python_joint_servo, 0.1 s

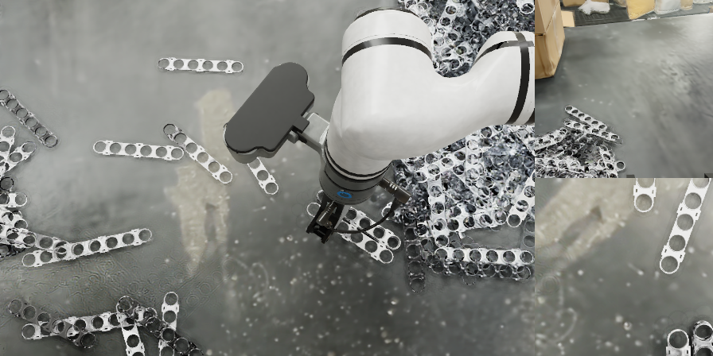R joints 71 96 -135 -82 -107 -87 213, 303 -64 30, 0 -1 -100, 67 -74 0, 16. L joints -22 -102 60 92 132 73 -155, 521 320 158, 78 -21 -59, -27 -96 0, 62. Camera 131 54 675, 35 -8 -93, -22 -98 0
right.servo_j([1.247, 1.674, -2.357, -1.431, -1.874, -1.514, 3.714])
right.gripper.move(0.016)
left.servo_j([-0.380, -1.785, 1.042, 1.607, 2.307, 1.279, -2.705])
left.gripper.move(0.062)

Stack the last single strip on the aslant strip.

right.servo_j([1.245, 1.668, -2.353, -1.430, -1.872, -1.515, 3.714])
right.gripper.move(0.008)
